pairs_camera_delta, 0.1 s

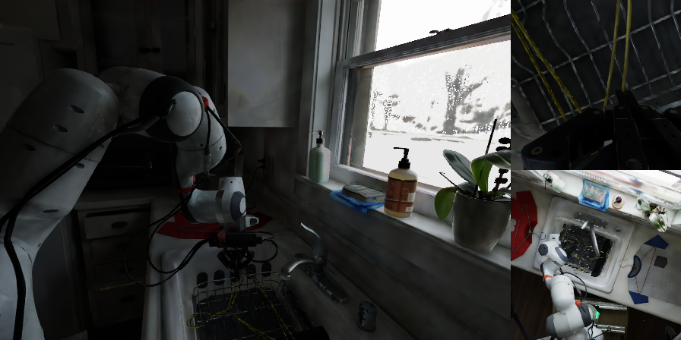R -62 362 853, 6 99 12, -99 5 12, 4. Camera 517, 3 -98 -22

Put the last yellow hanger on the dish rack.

position x=+5 y=+3 z=+11 rotation rx=+0.0 ry=+0.7 rz=-1.0 grip=-4
